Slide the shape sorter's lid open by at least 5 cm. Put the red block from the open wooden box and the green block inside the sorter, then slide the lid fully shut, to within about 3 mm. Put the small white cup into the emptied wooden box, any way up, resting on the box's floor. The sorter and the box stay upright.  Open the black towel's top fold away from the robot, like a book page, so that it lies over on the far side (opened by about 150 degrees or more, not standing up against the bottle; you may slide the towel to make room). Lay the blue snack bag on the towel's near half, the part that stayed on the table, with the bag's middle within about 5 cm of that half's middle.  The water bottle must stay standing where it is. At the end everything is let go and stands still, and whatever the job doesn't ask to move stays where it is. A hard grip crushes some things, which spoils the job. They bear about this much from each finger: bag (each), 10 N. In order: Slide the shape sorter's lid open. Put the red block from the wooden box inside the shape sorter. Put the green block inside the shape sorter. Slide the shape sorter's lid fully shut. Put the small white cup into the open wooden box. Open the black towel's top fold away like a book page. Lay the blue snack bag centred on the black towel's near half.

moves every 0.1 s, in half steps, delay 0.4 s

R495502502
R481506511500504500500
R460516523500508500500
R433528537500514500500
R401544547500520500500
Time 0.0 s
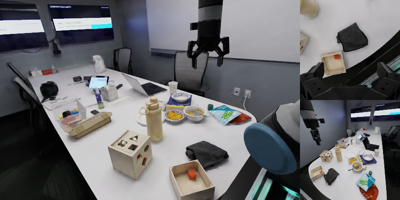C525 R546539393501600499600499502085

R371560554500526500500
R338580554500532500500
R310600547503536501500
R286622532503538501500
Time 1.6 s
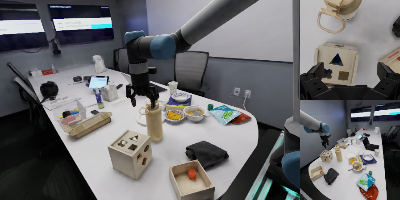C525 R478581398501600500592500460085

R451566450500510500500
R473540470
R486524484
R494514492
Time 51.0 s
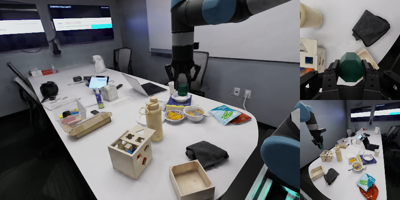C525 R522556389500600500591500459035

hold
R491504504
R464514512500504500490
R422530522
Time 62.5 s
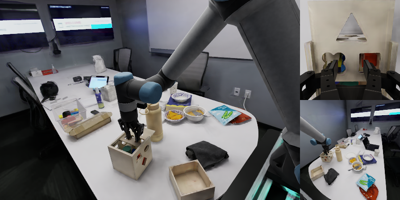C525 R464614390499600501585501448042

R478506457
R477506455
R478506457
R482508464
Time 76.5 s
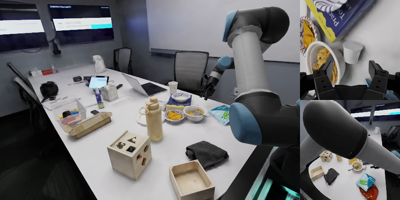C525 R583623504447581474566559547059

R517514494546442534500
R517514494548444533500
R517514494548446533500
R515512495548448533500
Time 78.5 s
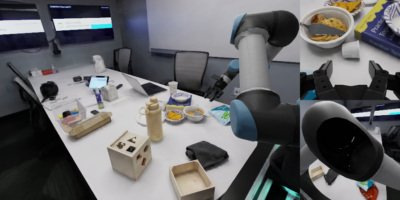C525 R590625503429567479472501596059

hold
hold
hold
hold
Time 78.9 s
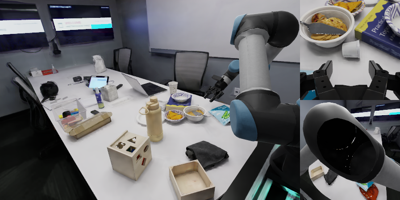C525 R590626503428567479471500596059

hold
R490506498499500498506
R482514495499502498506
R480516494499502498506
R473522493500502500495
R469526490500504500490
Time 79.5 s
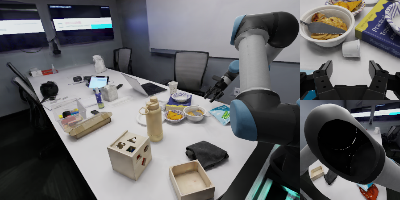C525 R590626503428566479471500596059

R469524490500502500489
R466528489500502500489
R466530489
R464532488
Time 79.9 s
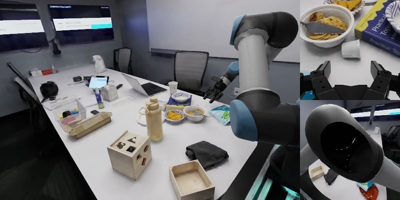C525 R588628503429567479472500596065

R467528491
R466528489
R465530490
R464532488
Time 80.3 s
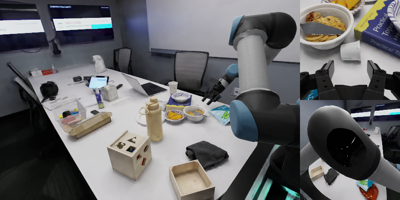C525 R585631502428567480473500596054

R466528489
R466530489
R466530489
R464532488
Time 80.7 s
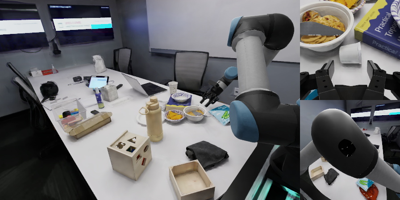C525 R582634501428567480473500596054

R466528489
R471526489
R474522492
R476520491
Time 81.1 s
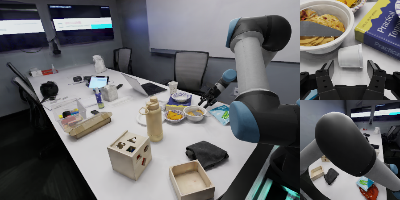C525 R578638500428567480474500596054

R477520493
R481514493
R487510495
R489506496500500500473
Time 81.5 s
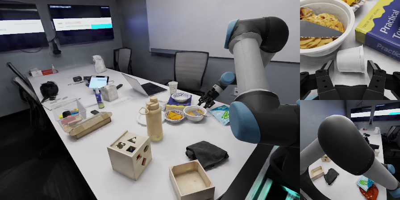C525 R575641499428567480474500596054

R492504497500500500473
R494504496500500500473
R494502496
R496502495500500500483
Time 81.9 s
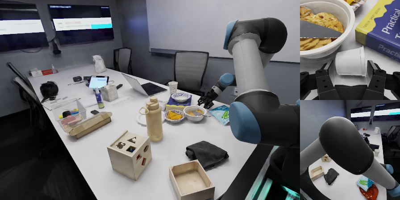C525 R573642498428567480474500596054

R497502497500500500482
R498502496500500500482
R498502496
R498502496
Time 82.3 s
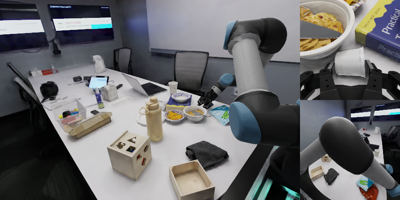C525 R573643498428567481474500596045

R498502496
R498500496
R508492499
R516484501
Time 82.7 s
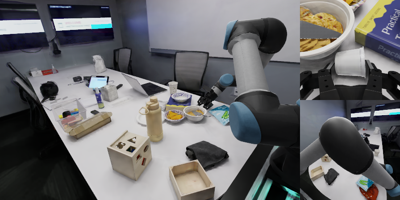C525 R572643498428567481474499597044

R525478502
R531470506
R537464509
R531468510
R524468509
R517468508
R510474508
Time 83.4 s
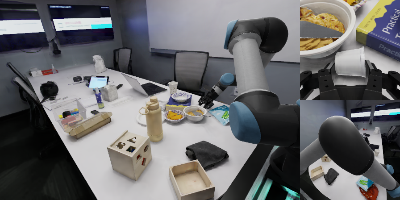C525 R574642498428566480474500597044

R508478507
R507484506
R507486506
R507488506
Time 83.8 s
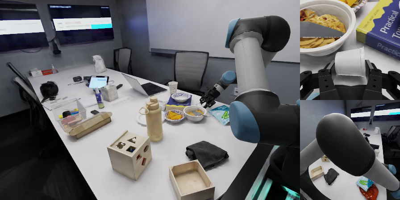C525 R577639499428566480474501597044

R504490505
R504492505
R502496504
R501498502
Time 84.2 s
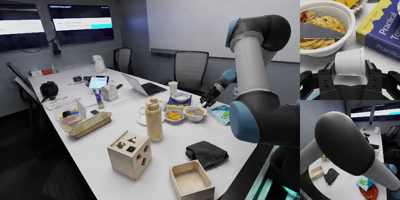C525 R577638499428566480474500597044

hold
hold
hold
hold
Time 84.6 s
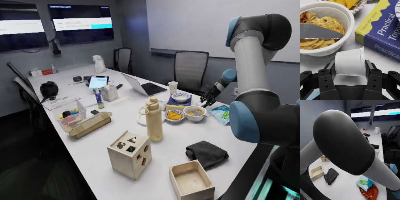C525 R578636500428567481474500596044

hold
R502476495
R507414481
R510336460
R513270437
R509302443
R506300431
R502338437
R500384452
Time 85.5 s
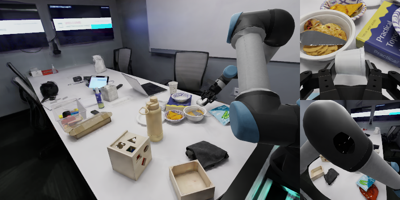C525 R578627498428567481474500597044

R499426465
R499460478
R499482487
R499492494
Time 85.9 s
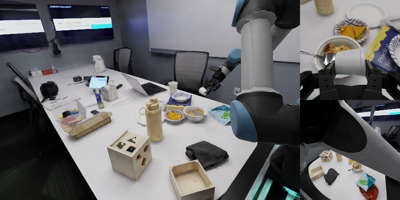C525 R579603491428567481474500597044

R500498496
hold
hold
R489504494502496499490
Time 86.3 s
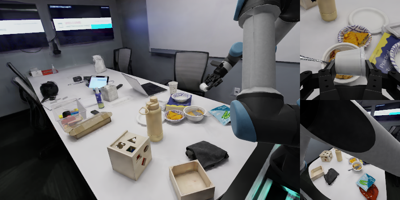C525 R579596488428567481474500597044

R456510476507484497490
R408518447514468492490
R353528409525446487490
R302538364534424482490
R332532381528436485490
R310540343535420484490
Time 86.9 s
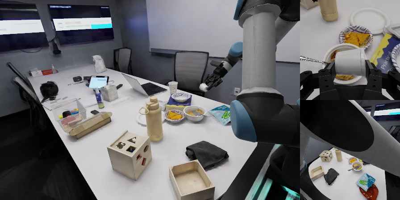C525 R578596486429567480472499596044

R295546301541406484490
R335538331535422486490
R323544286542404485490
R373532338533428490490
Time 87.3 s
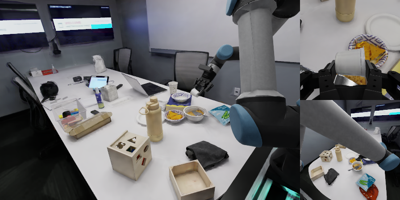C525 R558600473440574471448491585044

R364538289539410489490
R367542242546394490490
R395534284538410492490
R405536244544396491490
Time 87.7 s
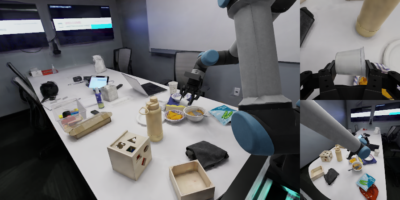C525 R536605451456583464421484560044

R438526311532422494490
R449526277539408493490
R468526251544398495490
R481522298536416497490
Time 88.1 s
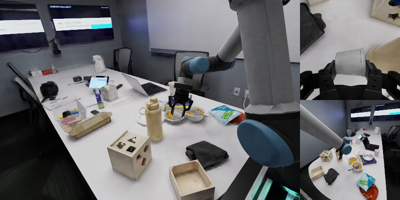C525 R521609424474590465404481522044

R498520283540408497490
R519518285540406497490
R535516286541404499490
R547512303539408500490
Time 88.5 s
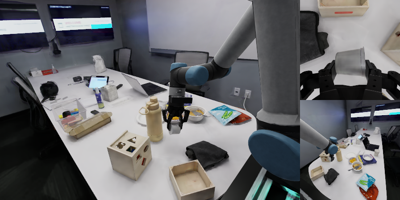C525 R514613397489596473403484482044

R548508335533422500490
R540506381524442500490
R527502424516462501490
R516502458509478500490
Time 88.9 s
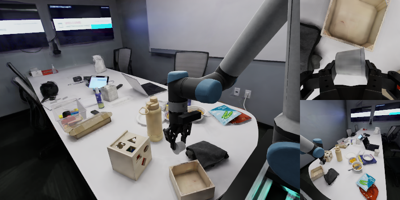C525 R515615371498599487417491445044

R508500479504488500490
R502500490503494501490
R500500496
hold
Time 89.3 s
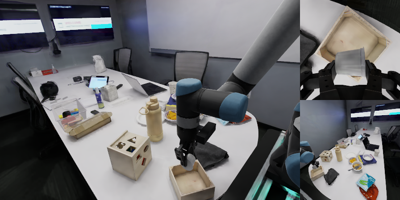C525 R521616355500600498435499424044

hold
hold
hold
hold
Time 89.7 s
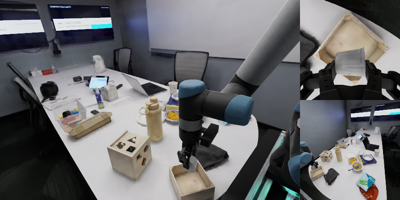C525 R521616353500600499438500422044

R500512500
R500524500
R502536499
R501544497
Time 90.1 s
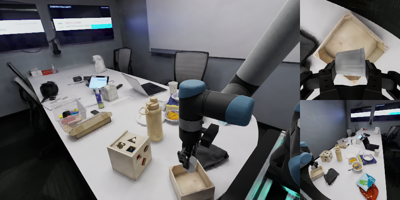C525 R521616353500600500438500421043

R503542497
R503544497
R503546497
R502548499
R502550499
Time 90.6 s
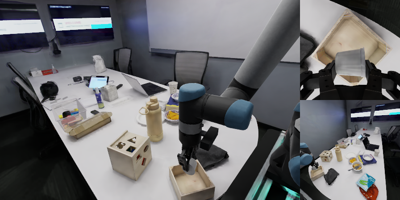C525 R521619353499600500438500421043

R502546499
R502546499
R502548499
R502548499
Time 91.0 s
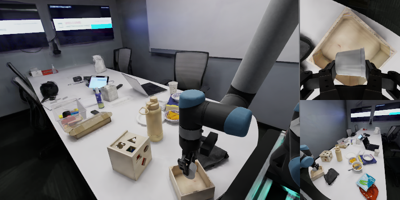C525 R521625353499600500438500421043

R502550499
R502546499
R502542499
R502538499
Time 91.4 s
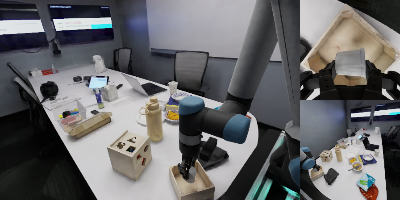C525 R521630353499600500438500421043

R502534499
R500532500
R500524500
R500516500
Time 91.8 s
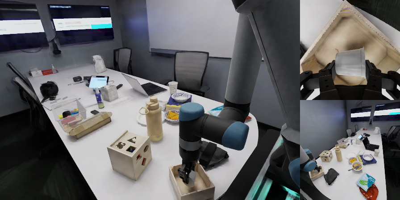C525 R521636353500600500438500421043

R500510500500502500515
R500506500500502500515
R500504500500500500515
R500502500499500498515
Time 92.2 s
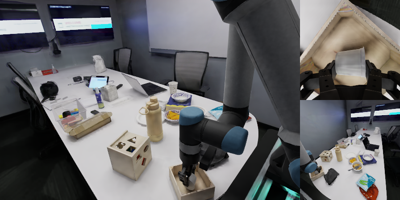C525 R521639353500600500438500421043

R500502500499500498508
hold
hold
hold
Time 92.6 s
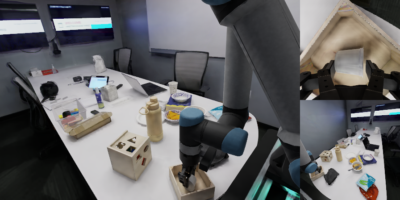C525 R521640353500600500438500421054

hold
hold
hold
hold
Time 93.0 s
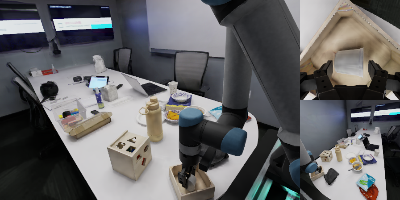C525 R521640353500600500438500421058

R498486501
R498474501
R498464501
R500464500
R500462500
R502458499
R502456499
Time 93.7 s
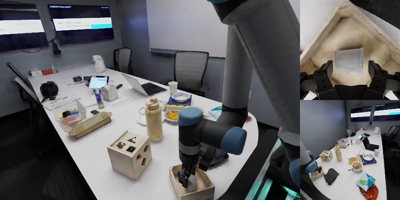C525 R521639353500600499438500421058

R502460499
R502460499
R502458499
R502454499
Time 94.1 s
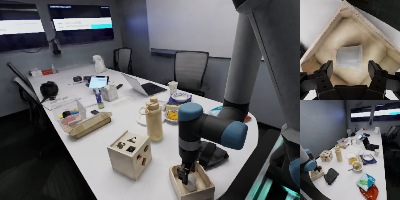C525 R521635353500600500438500422058

R502460499
R500458500
R500458500
R499454503
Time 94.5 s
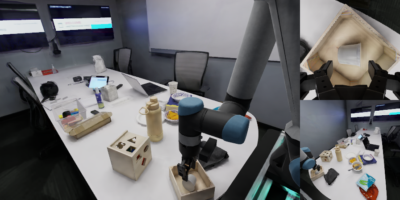C525 R521630353500600500438500422058

R499460503
R499470503
R499482503
R498490501
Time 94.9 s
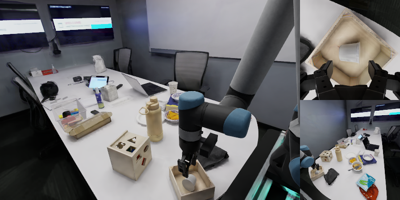C525 R521625352501600499438500422058

R498494501
hold
hold
hold
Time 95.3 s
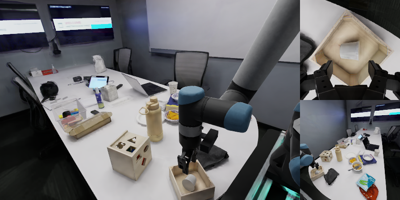C525 R521621353501600499438500422058

hold
hold
R503502503500502500500
R509504516497508499500
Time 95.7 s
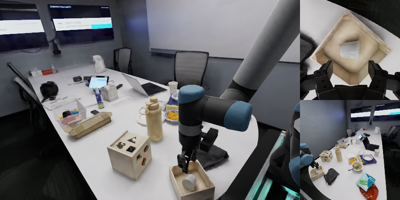C525 R521620353500600500438500422058

R519506533495518498500
R534510550490532498500
R549514570485544496500
R565516585479558497500
R580516598474568496500
R594518605471578498500
R605516606467586500500
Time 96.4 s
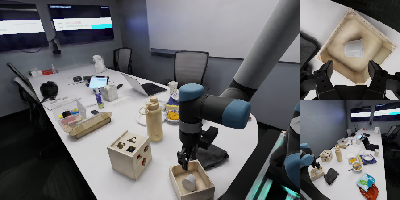C525 R523620356500600498433499426058

R616514605466592502500
R624512599465598505500
R628510593465600509500
R631506585466602511500
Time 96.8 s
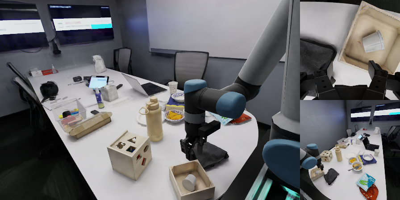C525 R531622368500599489416494446058

R631504575467600515500
R626502565470598516500
R620500555471594518500
R610498544475586518500
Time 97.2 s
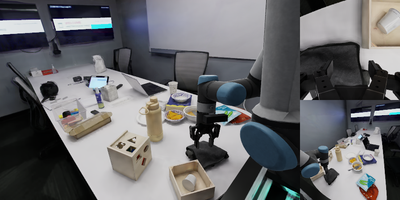C525 R546623381491597476402487484058

R600496536477578517500
R585496527481568515500
R568496519486554513500
R548496513490540511500
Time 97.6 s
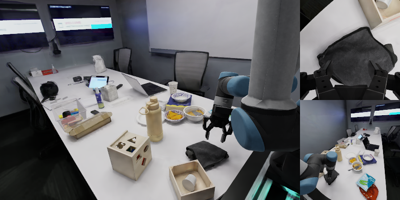C525 R561623391474592472405482527058

R529498506494526507500
R516500501495516504500
R506500499497508503500
hold
